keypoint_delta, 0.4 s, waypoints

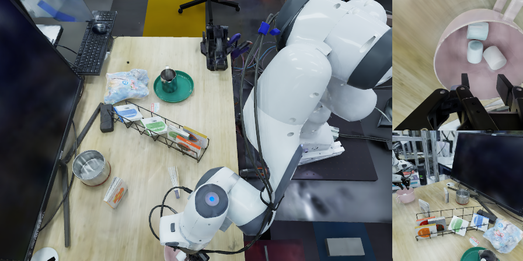R -40 861 79, -20 96 -18, 74 3 -67, 41. Camera 972, 0 87 50, 100 0 0

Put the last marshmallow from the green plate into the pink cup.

R509457512502502506510502502
